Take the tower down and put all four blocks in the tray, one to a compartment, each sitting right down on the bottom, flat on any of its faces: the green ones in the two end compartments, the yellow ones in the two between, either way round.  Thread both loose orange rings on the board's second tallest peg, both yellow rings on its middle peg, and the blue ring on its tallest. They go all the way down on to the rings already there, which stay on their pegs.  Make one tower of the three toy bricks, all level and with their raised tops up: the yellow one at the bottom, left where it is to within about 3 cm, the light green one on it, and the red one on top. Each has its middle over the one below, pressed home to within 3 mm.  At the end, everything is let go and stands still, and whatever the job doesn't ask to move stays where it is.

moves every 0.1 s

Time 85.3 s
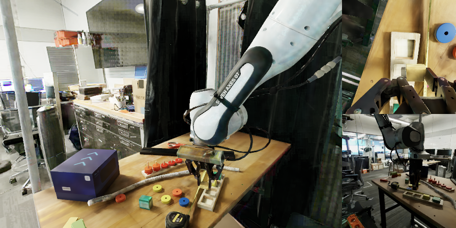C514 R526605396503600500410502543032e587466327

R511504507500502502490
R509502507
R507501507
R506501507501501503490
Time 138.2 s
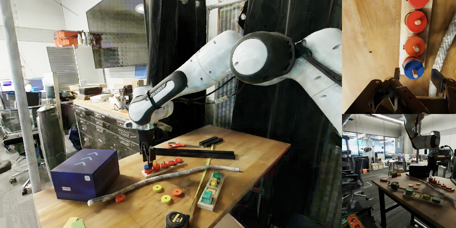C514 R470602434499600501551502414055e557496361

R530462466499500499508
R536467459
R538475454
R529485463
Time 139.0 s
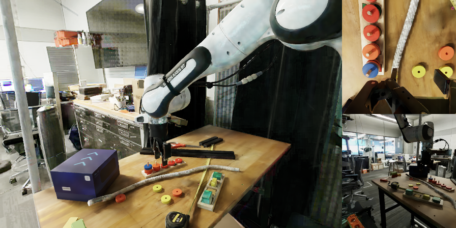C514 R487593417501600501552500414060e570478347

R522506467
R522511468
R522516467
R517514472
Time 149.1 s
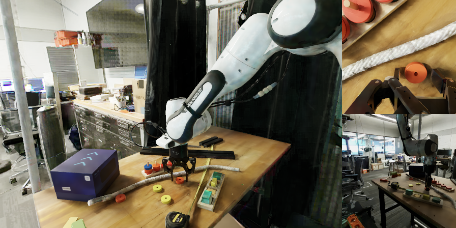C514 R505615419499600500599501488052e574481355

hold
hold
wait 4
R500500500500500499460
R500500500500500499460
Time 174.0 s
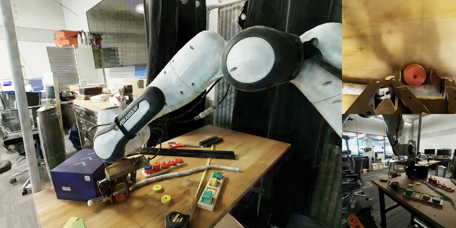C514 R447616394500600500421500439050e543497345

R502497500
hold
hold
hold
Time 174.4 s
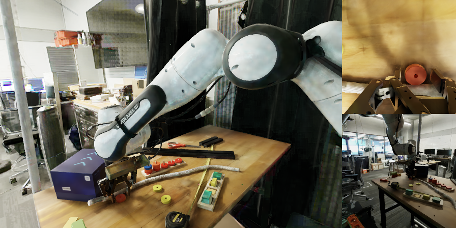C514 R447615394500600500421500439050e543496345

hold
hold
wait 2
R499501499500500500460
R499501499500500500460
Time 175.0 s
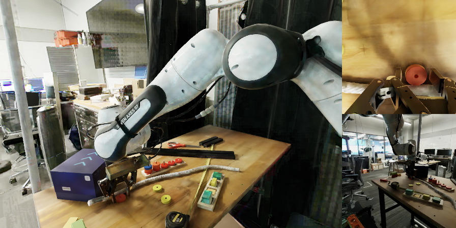C514 R448615394500600500421500439043e543496345

R499501500500500500460
R499501500500500500462
R499501500500500500465
R499501500500500500465
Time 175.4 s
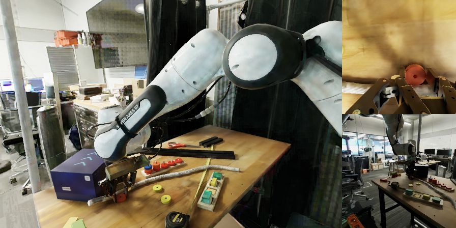C514 R447615394500600500421501439035e544496345

R499501500500500500465
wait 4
R501496500
R502490500
R502479499
R502467499
R503450498
R505438498
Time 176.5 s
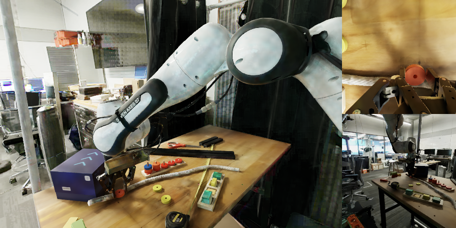C514 R447608395499600501421500439035e546494344

R510444506499491499490
R514455515499483499490
R521470527499476498490
R525481535499473498490
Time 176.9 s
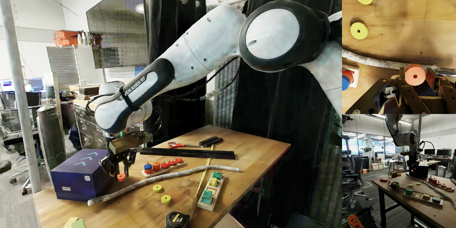C514 R450595400499600502430500429035e550489344

R520489528499478498490
R516492521498477499490
R511492514498475499490
R510492512499471498490
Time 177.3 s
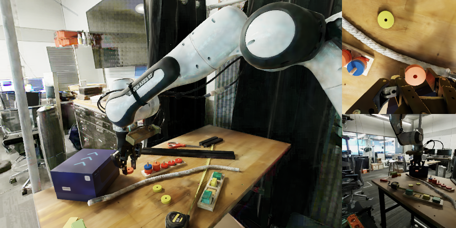C514 R455594407499600501444500417035e553489347

R511492515499470498490
R513493518499469499490
R513494520499469499490
R515495522499469499490
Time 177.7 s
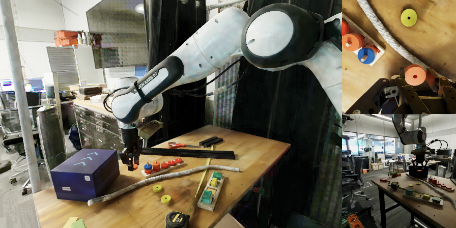C514 R459594413499600502472501404035e555488350

R515495522498469499490
R514496522498469499490
R513497523498469499490
R511499523499468499490
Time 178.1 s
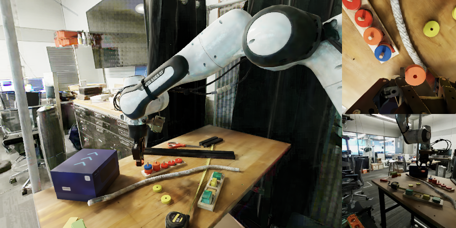C514 R465593420499600501501501400035e558489353

R510501523499468499490
R509503522499468499490
R509504522498469499490
R510506523498474499490
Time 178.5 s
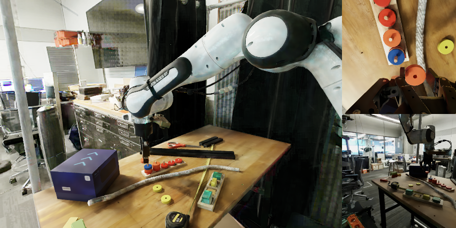C514 R469594427499600502529502404035e560490357

R509507523498480499490
R508507521498485499490
R506506518498488499490
R503505514498489500490
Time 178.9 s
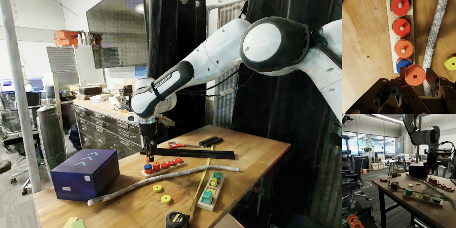C514 R473596433500600501541501409035e561492360

R502503511498491500490
R501502510498492500490
R501502509499493500490
R501502509499493500490
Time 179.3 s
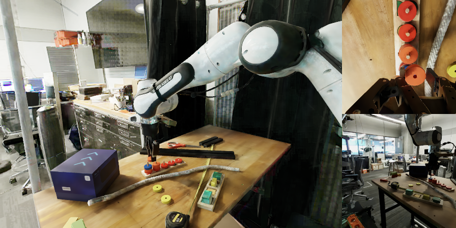C514 R474597435499600501545501411035e561493362

R501502509499493500490
R499502508498494500490
R498501506498495500490
R497500504498496500490
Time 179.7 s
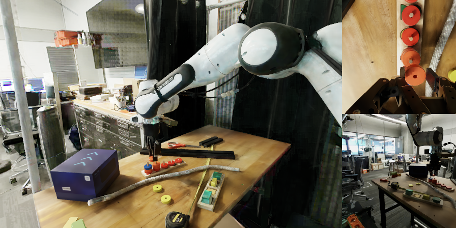C514 R476598437499600501548501412035e561494363

R496499502498496500490
R496499501499497500490
R497498501499497499490
R497499501
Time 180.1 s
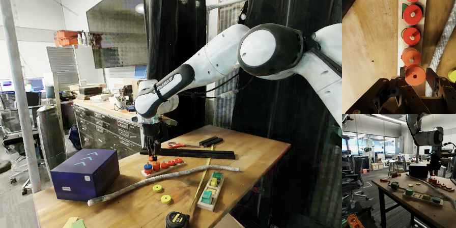C514 R475598438500600501549501413035e561494363

R498500501
R498501501
R499501500
hold
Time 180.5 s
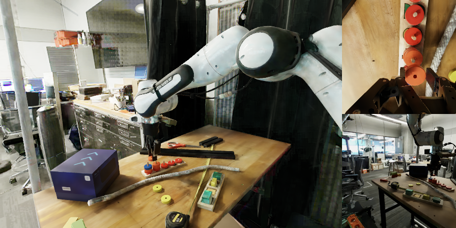C514 R475598438500600500550500414035e561495364

hold
hold
hold
hold
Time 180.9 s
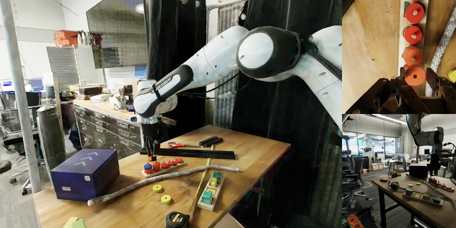C514 R474598438500600500551500414035e560495364

hold
hold
hold
hold
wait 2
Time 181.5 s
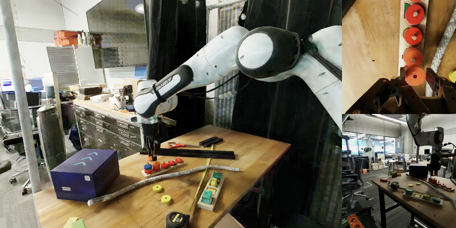C514 R475598438500600500551500414035e560495364

hold
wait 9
R503501500
R505502501
R506502501
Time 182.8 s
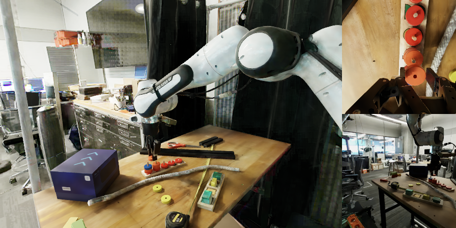C514 R475598438500600500550500414035e560495363

R508503502
R509503503
R508503502
R509503503
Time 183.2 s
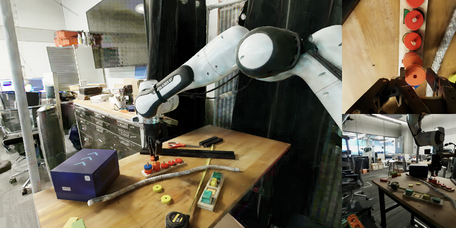C514 R477599439501600500550500413035e561495364

R509502503
R508502503
R506502503
R503502502
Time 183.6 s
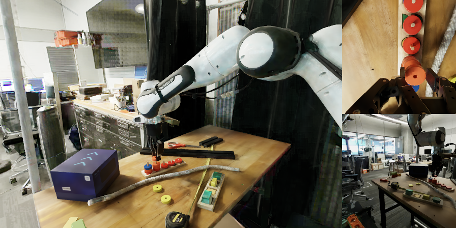C514 R479599440502600500549499413035e561495364

R501502501500498502490
R501502501500498503490
R500502501500498503490
R500502501500498503490
R499502501500498503490
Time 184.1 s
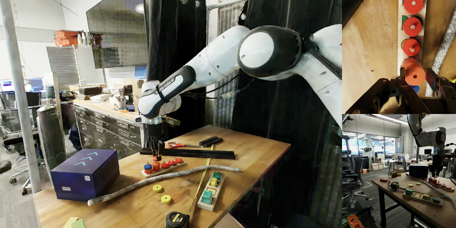C514 R480600440502600500549500413035e562495364

R498502500
R498501499
R498501498
R498500499
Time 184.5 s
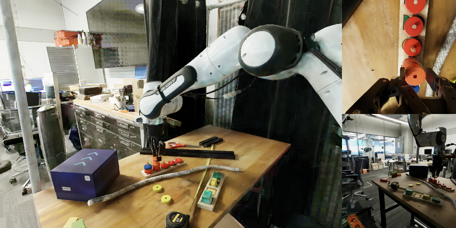C514 R480600440500600500550500414035e562494364

R499500499
R499501500
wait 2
R500502501
R500502501
R500502501
R500503501
R499503501
R499503501
R499502501
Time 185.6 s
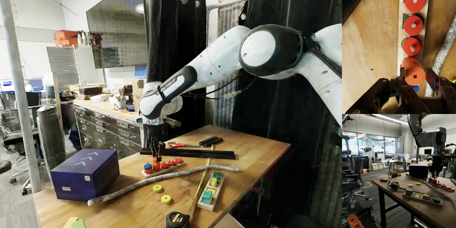C514 R480601440499600500551500414035e563494364

R499503501
R499503501
R499503501
R499503501
R499502501
hold
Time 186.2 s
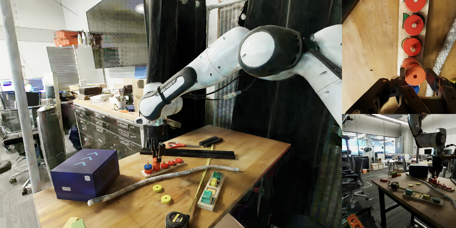C514 R479602440499600500551500414035e562495364

hold
R500500501
hold
R500500501
R500501501
hold
hold
R500502501
R500502501
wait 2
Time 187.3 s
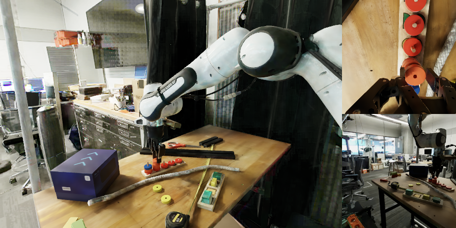C514 R479602440499600500551500414035e562495365

hold
R500501501
R500502501
R500503501
R499504501
R499505501
R500506501
R500504501
hold
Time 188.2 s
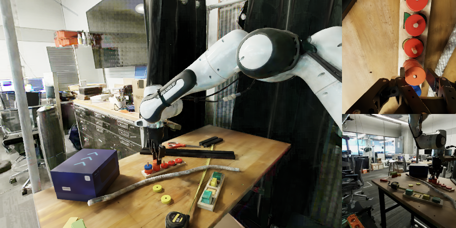C514 R479604440499600500550500414035e562496365

hold
R499498500
R499498500
hold
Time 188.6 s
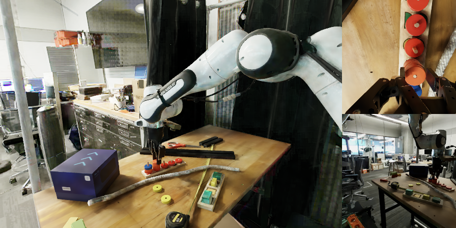C514 R479604440499600500551500414035e562496365

hold
hold
R501500500500501499514
R501500500500501499514
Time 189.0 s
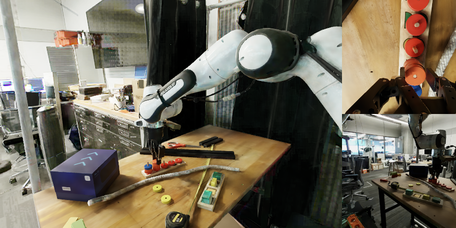C514 R479604440499600500551501414038e562496365

R501500499500500499514
R501500499499500500509
hold
hold
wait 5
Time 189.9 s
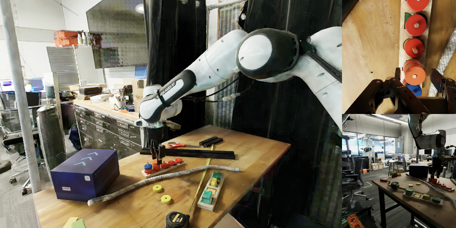C514 R479604441500600500550501414049e562496365

hold
hold
hold
hold
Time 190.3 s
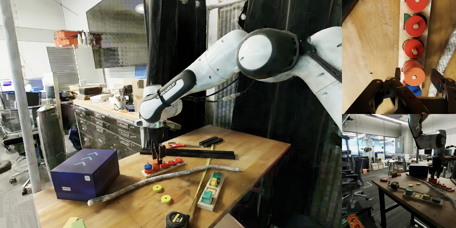C514 R480604441500600500550500414049e562496365

hold
R498499499
hold
R500494498
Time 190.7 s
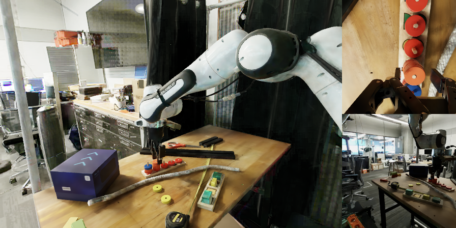C514 R479604440500600500550500413049e562496365

R501488497
R502482485
R503476473
R505476459
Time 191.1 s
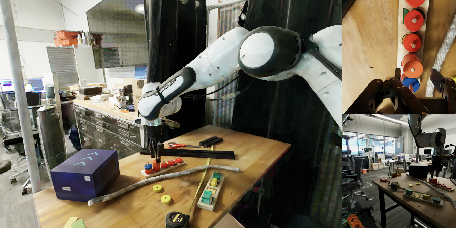C514 R478601438498600499551500414049e562494364

R509479449
R513484447
R515495446502501498500
R515504449503502499500
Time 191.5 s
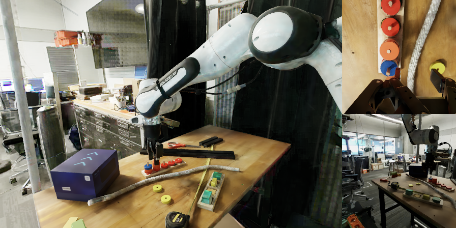C514 R478597425500600497552497415049e565488358

R513510453503502500500
R512509465504502500500
R511510472504502501500
R510510479504502501500
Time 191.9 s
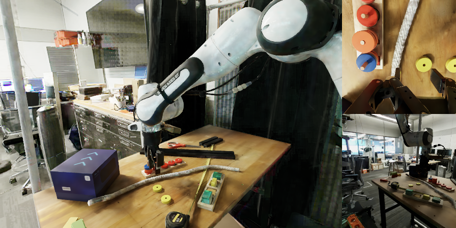C514 R479601415501600497552497415049e566484354

R509510482504502501500
R508510483504502501500
R506507485504502501500
R506505487504502501500
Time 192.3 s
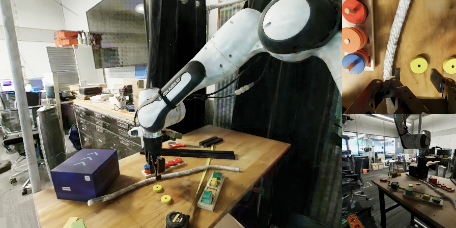C514 R480605411501600496552497414049e566484353

R505503489504502501500
R505503489504502501500
R505503490504502501500
R505502490504501501500
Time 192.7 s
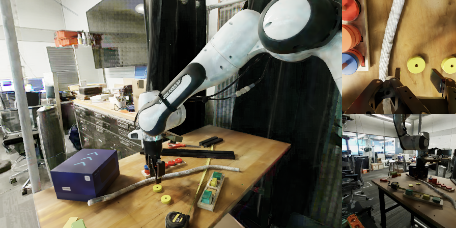C514 R480607409501600496551496414049e566483353

R505500492504501501500
R505498494504501501500
R505497496504501501500
R505496497504502501500
R505496497504502501500
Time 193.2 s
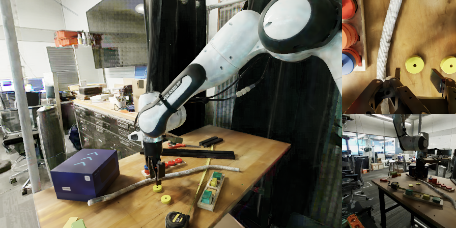C514 R480608408500600496551497414049e566483353

R505496497504501501500
R506497496504501500500
R506498497503500500500
R505500499
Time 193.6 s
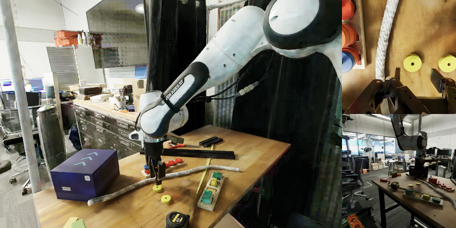C514 R481606406499600499550499414049e567482351

R503501501
R502502503
R500502503
R498502502
